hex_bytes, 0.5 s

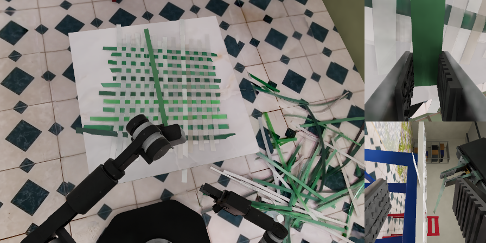R 212 970 109, -88 0 47, 0 -100 0, 44. L 80 915 241, 35 93 8, 92 -36 19, 16. Camera 969, 13 93 33, 99 -14 0

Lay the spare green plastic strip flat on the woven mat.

8008018017FE7FB7FD74E8098099568027FE802FFF
